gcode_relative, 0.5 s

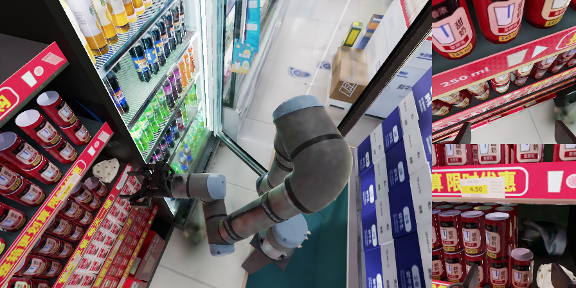R 490 -44 1263, 82 56 -14, 56 -83 0, 77. L 368 364 1355, 48 1 -88, 1 -100 0, 88. Camera 76 3 1936, 35 -44 -83, -78 -63 0

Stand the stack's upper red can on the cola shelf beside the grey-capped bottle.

T1 G91 G1 X11.6 Y8.6 Z-1.4 A0.0 B0.0 C0.0 S77.4
